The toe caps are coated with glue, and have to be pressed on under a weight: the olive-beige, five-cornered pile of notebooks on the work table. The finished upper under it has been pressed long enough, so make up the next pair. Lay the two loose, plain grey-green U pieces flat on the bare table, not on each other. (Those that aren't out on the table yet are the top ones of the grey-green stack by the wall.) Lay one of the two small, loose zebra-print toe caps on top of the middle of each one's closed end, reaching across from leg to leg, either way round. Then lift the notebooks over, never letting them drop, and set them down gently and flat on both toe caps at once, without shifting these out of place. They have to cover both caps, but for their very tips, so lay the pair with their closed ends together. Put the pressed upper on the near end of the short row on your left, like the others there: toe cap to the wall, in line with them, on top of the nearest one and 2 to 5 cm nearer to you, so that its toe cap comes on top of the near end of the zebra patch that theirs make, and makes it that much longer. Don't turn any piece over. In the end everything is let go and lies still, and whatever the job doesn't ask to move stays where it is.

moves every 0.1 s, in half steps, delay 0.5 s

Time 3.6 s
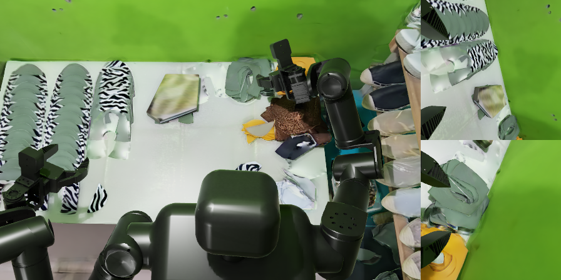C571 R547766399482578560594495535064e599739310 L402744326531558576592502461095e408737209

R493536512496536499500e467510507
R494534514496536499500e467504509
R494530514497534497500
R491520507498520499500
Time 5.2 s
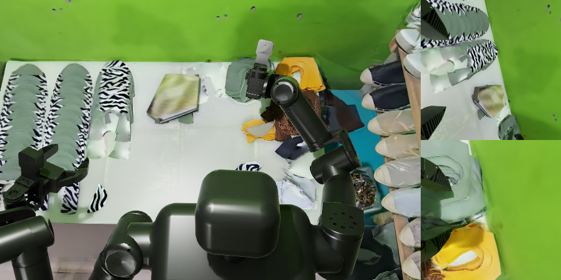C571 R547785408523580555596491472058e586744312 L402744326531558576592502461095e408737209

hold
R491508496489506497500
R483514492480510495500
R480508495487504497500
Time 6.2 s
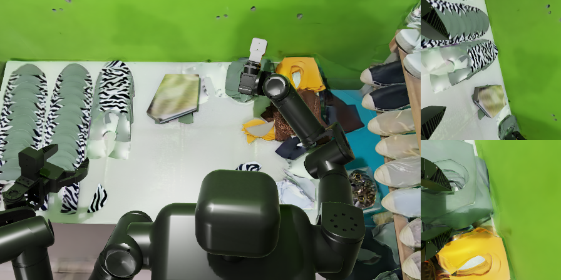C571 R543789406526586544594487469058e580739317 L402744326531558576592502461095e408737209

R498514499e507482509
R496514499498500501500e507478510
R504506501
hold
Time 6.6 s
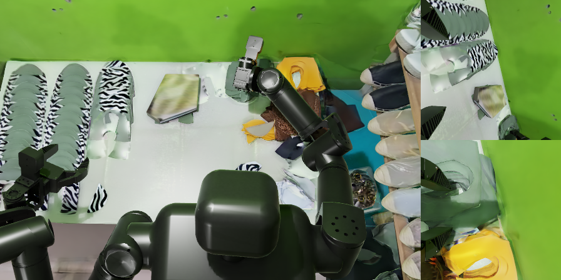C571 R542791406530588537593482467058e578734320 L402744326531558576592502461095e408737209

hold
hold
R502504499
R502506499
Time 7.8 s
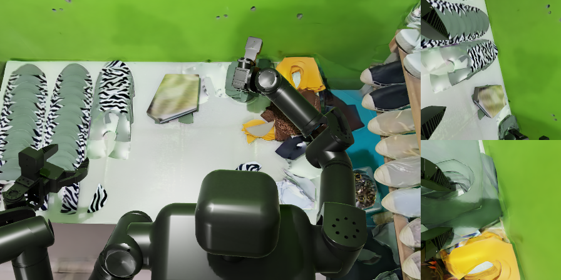C571 R541793406530588537593482467058e579731321 L402744326531558576592502461095e408737209

R499494496499500498468
R498496499500500500468e504488505
R498498499500500500475e504488505
R502500499500500500485
R500500500500500500485
R500498500500500500485
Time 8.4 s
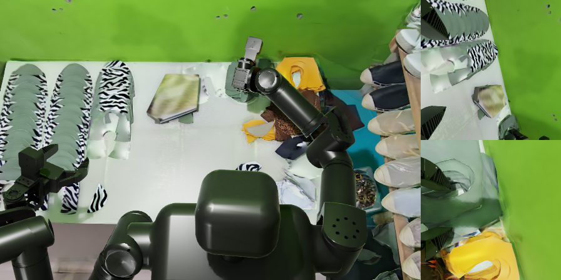C571 R541792405530588537593482467052e579731322 L402744326531558576592502461095e408737209

R498482499
R495464497
R495442481
R494430462e559416517
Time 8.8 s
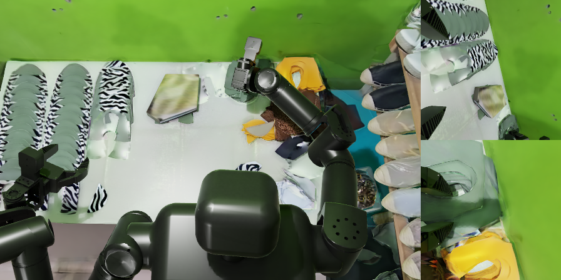C571 R541792405530588537593482467042e580729322 L402744326531558576592502461095e408737209

R502452479
R499482496503496495490
R496500499
R494498500
R494498500
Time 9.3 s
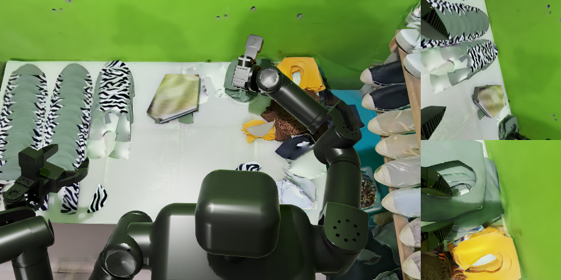C571 R541783400530589535592483466041e584725323 L402744326531558576592502461095e408737209

R494498500
R496498499
R496498499
hold
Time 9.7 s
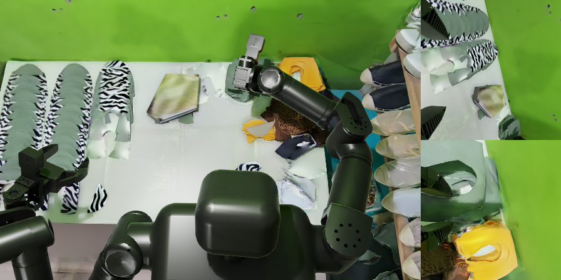C571 R542781400531588536592481467041e588719324 L402744326531558576592502461095e408737209

hold
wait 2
R489500491500488500490
R476500482499476502490
R473500477499466502490
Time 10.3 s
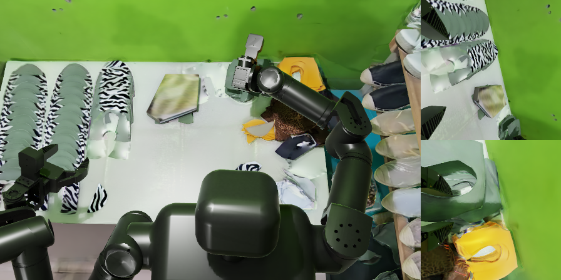C571 R541781400531588536593481467041e588718324 L402744326531558576592502461095e408737209

R472498475500462500490e525464501
R469498471500462500490e521456502
R470496473499462498490
R470500473498462501490
R470500473500460500490
R472498473500462500490
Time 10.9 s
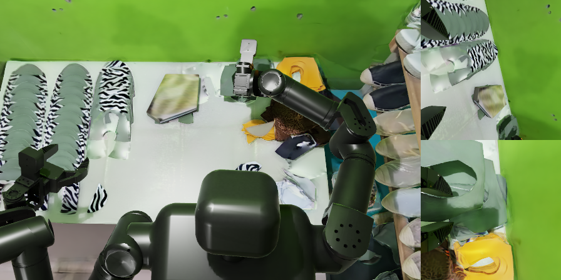C571 R534781395520589541598483489041e591716324 L402744326531558576592502461095e408737209

R469498471498462501490e504476501
R470498475498462501490e502476501
R476496480499462498490
R478498479499462498490
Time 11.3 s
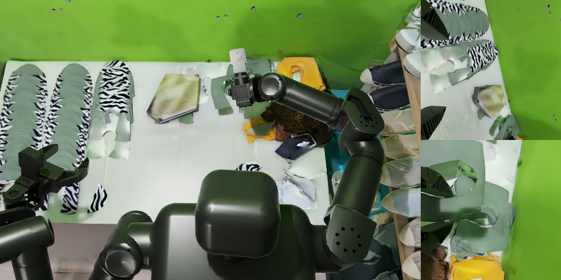C571 R527781389507589545597483517041e593711324 L402744326531558576592502461095e408737209

R478498479500462500490
R478498481500462500490
R481498485498462499490
R482496486498462499490
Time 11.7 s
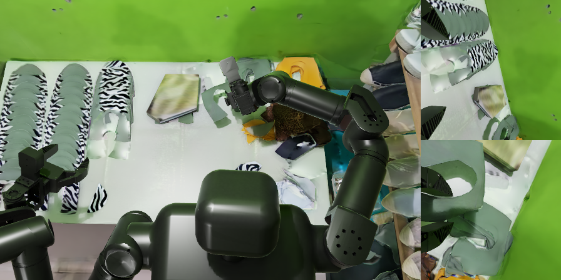C571 R520781383494590544588484544041e594707324 L402744326531558576592502461095e408737209

R479496485500462500490
R481496485500462500490
R481496483498462501490
R484496486499462498490
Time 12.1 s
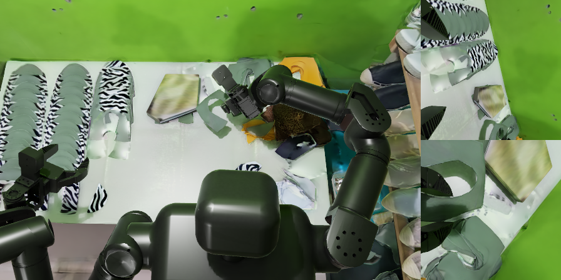C571 R515781378482590539572485568041e594704324 L402744326531558576592502461095e408737209

R485498483499462498490
R485500483499462498490
R483500484499462498490
R483500484499462498490e500490500
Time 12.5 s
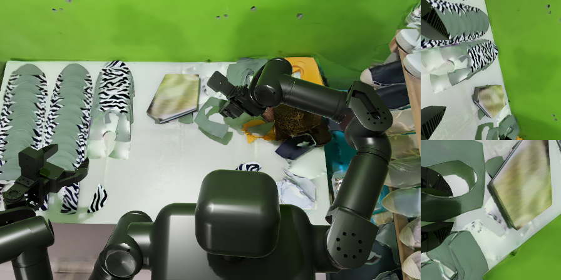C571 R511781375472591532550486585041e594701325 L402744326531558576592502461095e408737209

R481500485499462498490e500490500
R480500481498462501490
R482500482499462498490
R485502485499462498490
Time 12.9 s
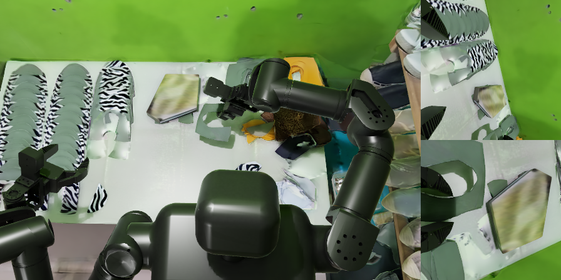C571 R507780372465591522524486596041e594698325 L402744326531558576592502461095e408737209

R484502486499462498490
R486504487499464498490
R482504486499462498490
R484514488499462498490
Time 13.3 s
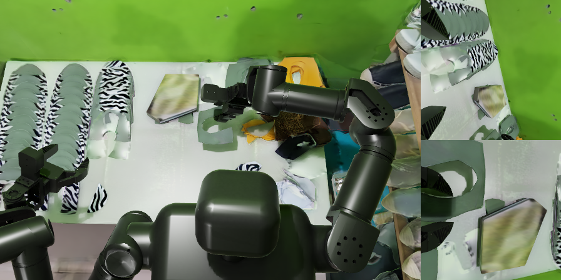C571 R504780368461591510496487599041e593695325 L402744326531558576592502461095e408737209

R485522490499462498490
R492540494499476498490
R497552497499490498490
R499552498500496500490
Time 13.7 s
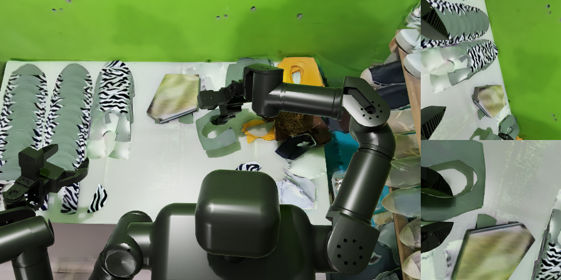C571 R500781364460592498468488594041e591694326 L402744326531558576592502461095e408737209

R498540499500496500490e496536501
R500532500e498532501
R498516499
R499512502
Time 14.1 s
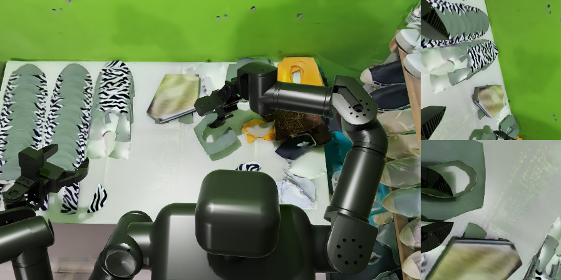C571 R497787363463592491451489586041e587696327 L402744326531558576592502461095e408737209

R497512503
R499516502
R501514502
R501516502
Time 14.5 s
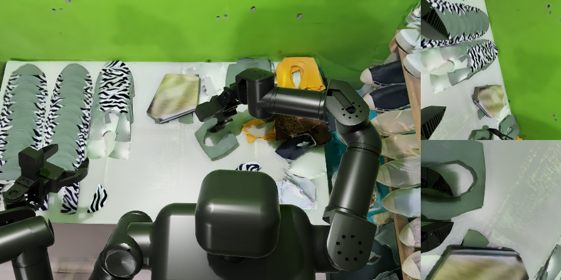C571 R497794362463592489449490586041e586702327 L402744326531558576592502461095e408737209

R499514502
R501514502
R501508502
R501504502
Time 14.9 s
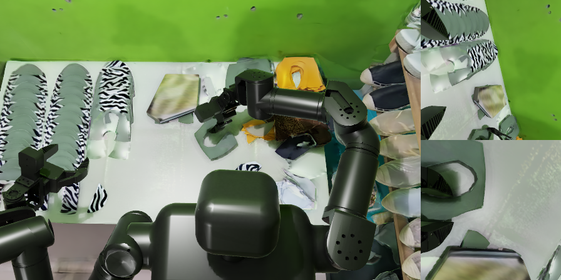C571 R497796362463592490449489586041e585703327 L402744326531558576592502461095e408737209

hold
hold
R498506501
R498512501
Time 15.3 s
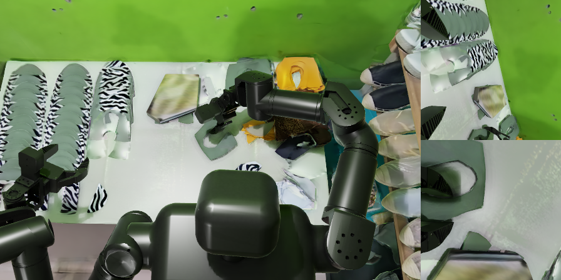C571 R497798362463592490449489586041e585704327 L402744326531558576592502461095e408737209

R500510500500498500514
R501504502500498500512
R501500502500500500510
hold
hold
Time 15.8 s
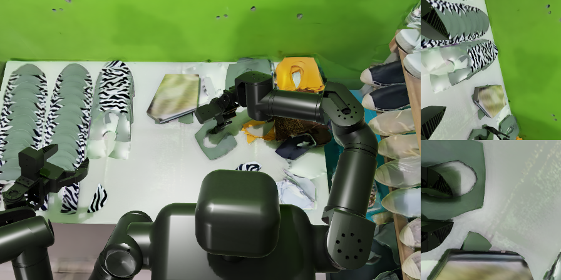C571 R497799362463592490449489585041e585705327 L402744326531558576592502461095e408737209

hold
hold
R502484499
R502468499
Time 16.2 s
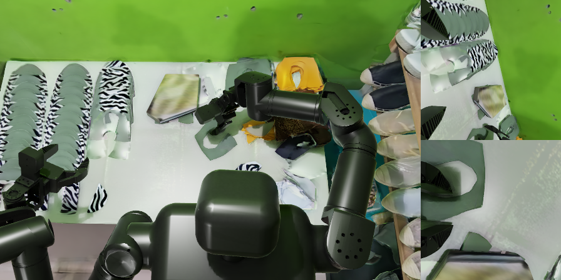C571 R497800363463592490449489585051e585705327 L402744326531558576592502461095e408737209

R511454487500500500505
R523450471502502499505
R533462455501502498513
R537472446501502498511
R539478441499502498508e556488478
R541480441499502498511e556490476
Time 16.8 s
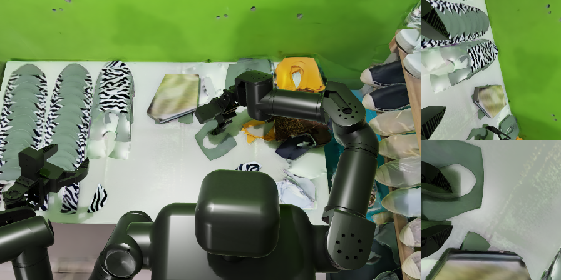C571 R498795361463592489449489585052e587702327 L402744326531558576592502461095e408737209

R538480442500500500509
R538478442501500498507
R542480442
R541480441499502498500
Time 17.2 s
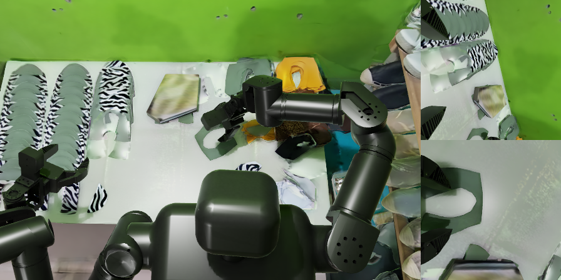C571 R506789351465593491450490586064e596697324 L402744326531558576592502461095e408737209

R542482442
R539482445501502498500
R534484451
R528484459
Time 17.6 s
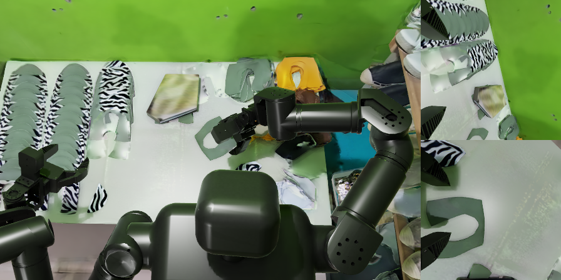C571 R513785339466594491451490586073e606694319 L402744326531558576592502461095e408737209

R524488468499502498500
R518492476
R509494487
R507500490
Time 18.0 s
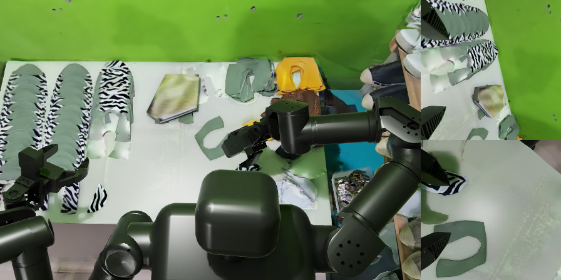C571 R521782328467594492452491587073e614691313 L402744326531558576592502461095e408737209

R509502489
R511504489
R510502491
R510502491
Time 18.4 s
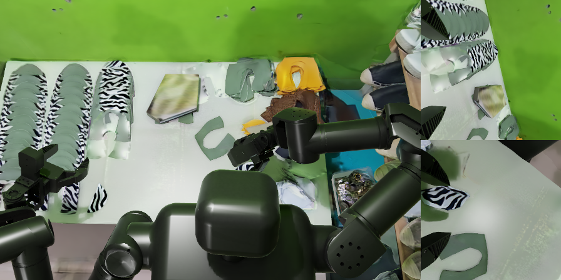C571 R525780323468594491452492588073e618690310 L402744326531558576592502461095e408737209

R508502492
R508502492
R507502494
R504500499
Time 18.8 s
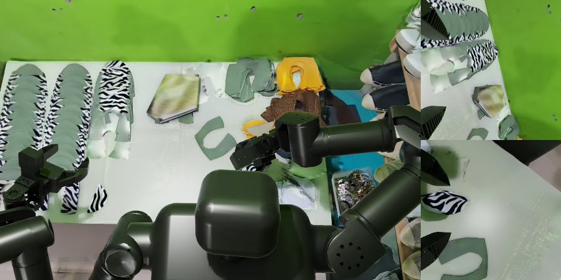C571 R526781320468594491453492588073e619690308 L402744326531558576592502461095e408737209

hold
hold
hold
L501500502e501502502
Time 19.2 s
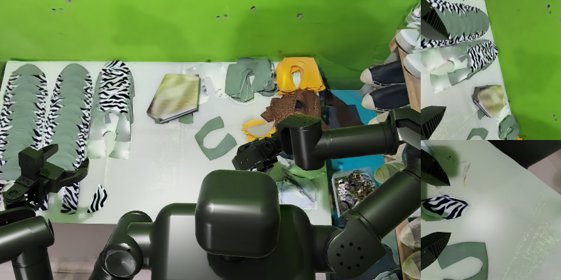C571 R528781318468594491453492588073e621690307 L402744326531558576592502461095e408737209

L500502508503498495500e501508504
L501506518506496490500e503516510
L503510526508496485500e504524515
L506512536509496481500e507532523
L509516545509494474500e507538531
L513518554510492470500e508544537
L520520563512492468500e514550544
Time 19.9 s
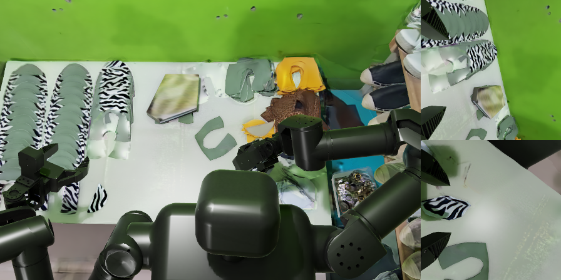C571 R528781319468594491453492588073e621690307 L402744327531556577593500462095e408739210

L527524573512492463500e517552551
L536526583511494459500e517554560
L546528589509496458500e517554568
L561528597506496457500e519552576
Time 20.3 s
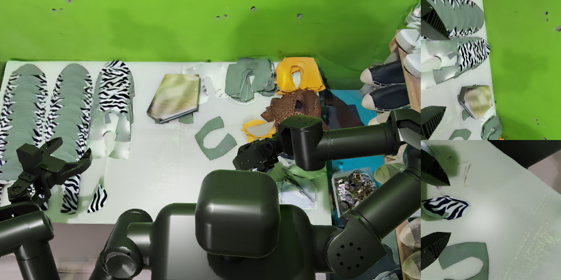C571 R528781319468594491453492588073e621690307 L404747336536545582593487466095e410746216

L577528605502498456500e523550583
L595526610498504457500e524546593
L611522612497506459500e526540599
L630518613494508462500e531532601
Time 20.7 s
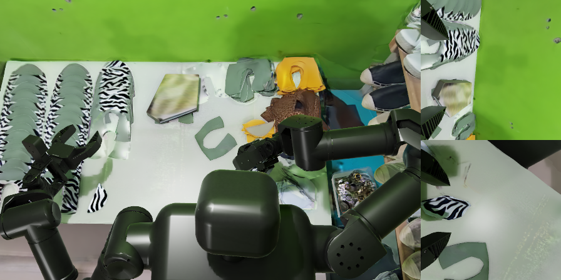C571 R528781319468594491453492588073e621690307 L410752352541528587589465469095e413756227

L651516609488514464500e532526607
L670510602485518469500e533516611
L684506592483520476500e535508611
L696506576481522483500e537498610
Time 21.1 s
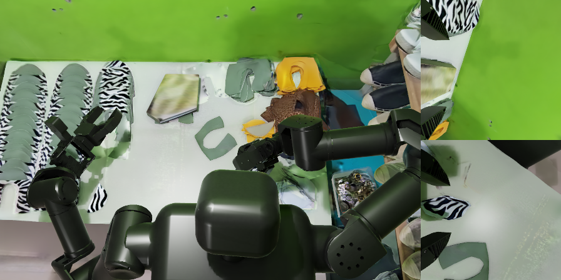C571 R528781319468594491453492588073e621690307 L427758374547516587575440471095e418765245

L700504560478524489500e537488610
L701508543477526498500e537478610
L694510526477528507500e537470608
L683516509477528515500e537462602
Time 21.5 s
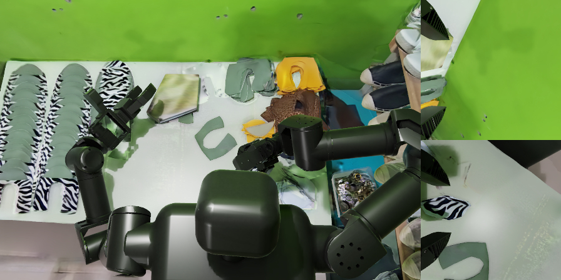C571 R528781319468594491453492588073e621690307 L459762394558514580557422472095e424768266

L663524498477524523500e535456596
L642532489479522529500e533450588
L618540483483520534500e534446582
L588548481484516540500e531442574
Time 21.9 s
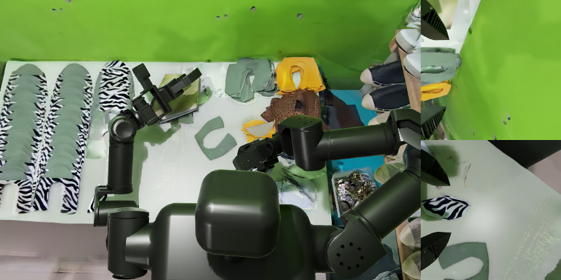C571 R528781319468594491453492588073e621690307 L499765404571525566551417478095e432765287

L562550483487514543500e529440567
L535550490490510546500e528438561
L510546497492506546500e525440553
L488540503496502545500e521442544
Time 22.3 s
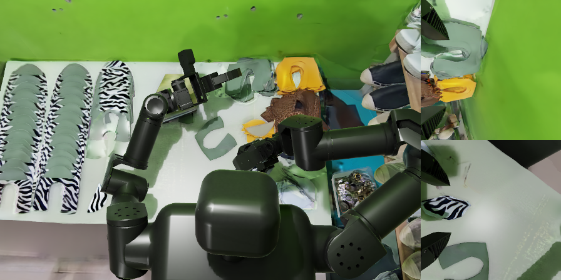C571 R528781319468594491453492588073e621690307 L527772402572549549563425482095e438756304

L472534510498500544500e519446538
L463528515499498542500e517448532
L457518518500496537500e516452527
L454512519501496533500e512460521
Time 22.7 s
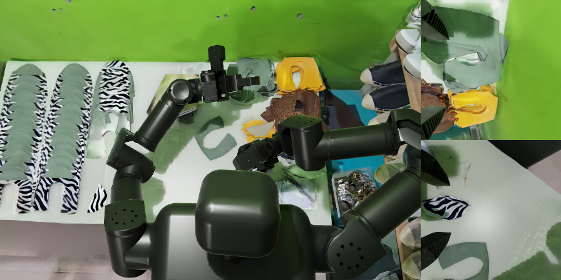C571 R528781319468594491453492588073e621690307 L535783399556573539583446483095e444745316

L456504521504496528500e509466518
L461502517502496522500e506472513
L472500512502496516500e507480509
L484498509501498510500e504488505
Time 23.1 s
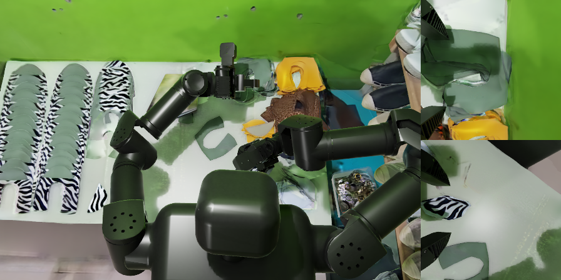C571 R528781319468594491453492588073e621690307 L528790401531587538595473485095e447735323

L495500504e503494503
L500498500
hold
hold
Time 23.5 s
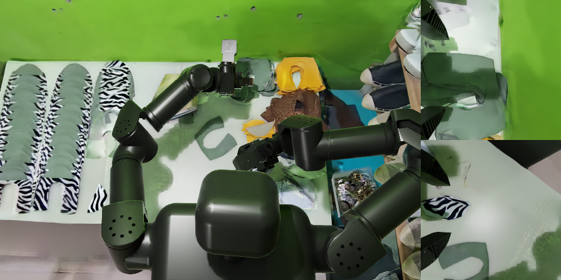C571 R528781319468594491453492588073e621690307 L520791404515590540599489488095e449729326

hold
hold
L502506499499500498490
L502512501501500498490
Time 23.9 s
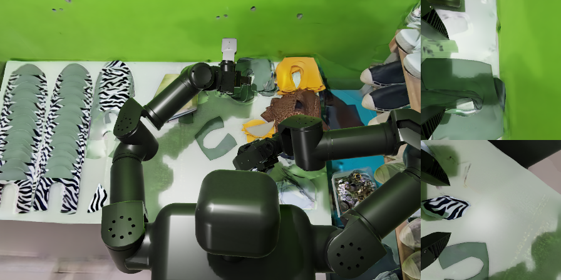C571 R528781319468594491453492588073e621690307 L519790405513590540599490488095e450728327

L501518502501498498480
L502520499499498498485
L500522500500500500488
L501524502500500500494
L502516499500500500466
L500506500500498500468e499492502
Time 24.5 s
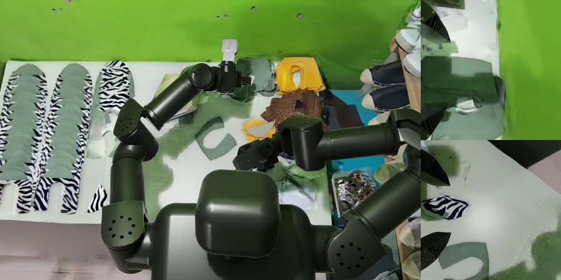C571 R528781319468594491453492588073e621690307 L520792405515590541599489488084e450729326

L499500502500498500475e497490503
L494502502501500502485
L496502501500500500485
L496502501500500500485
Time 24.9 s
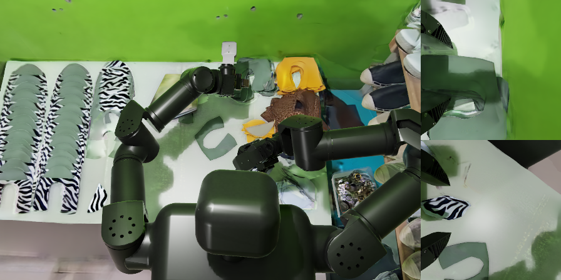C571 R528781319468594491453492588073e621690307 L521796405515590541599488488066e450729326

L496488501
L496476499
L498468499
L500468494
